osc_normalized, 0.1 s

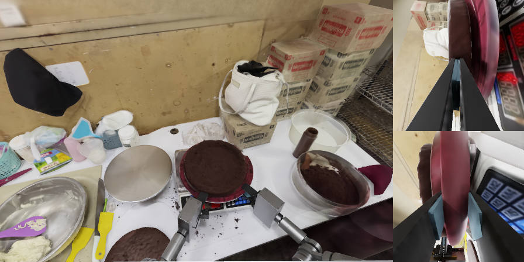R 465 -197 111, 78 62 -8, -5 -6 -100, 25. L 419 -18 149, 88 -47 -9, -8 4 -100, 0. Base. Camera 73 3 837, 72 0 -70, 0 -100 -1

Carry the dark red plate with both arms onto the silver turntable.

[0.000, 0.000, 0.000, 0.000, 0.000, 0.000, 0.65, 0.020, -0.015, 0.000, -0.005, -0.005, -0.002, 1.00, 0.000, 0.000, 0.000]
